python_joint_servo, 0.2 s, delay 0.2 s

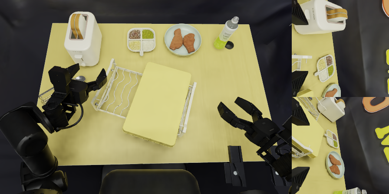R joints 22 -14 -66 -153 -77 82 17, 344 -302 245, 80 45 -40, 31 -88 -37, 88. L joints -9 19 16 -147 64 89 30, 486 203 237, 86 -18 -49, -21 -98 -1, 95. Camera 152 -2 870, 32 -1 -95, 0 -100 1
right.servo_j([0.389, -0.247, -1.153, -2.673, -1.345, 1.432, 0.302])
right.gripper.move(0.088)
left.servo_j([-0.155, 0.330, 0.287, -2.565, 1.114, 1.556, 0.524])
left.gripper.move(0.095)

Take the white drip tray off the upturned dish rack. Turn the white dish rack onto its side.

right.servo_j([0.446, -0.358, -1.106, -2.432, -1.830, 1.461, -0.028])
right.gripper.move(0.085)
left.servo_j([-0.475, 0.743, -0.079, -2.136, 2.145, 1.309, 1.375])
left.gripper.move(0.082)
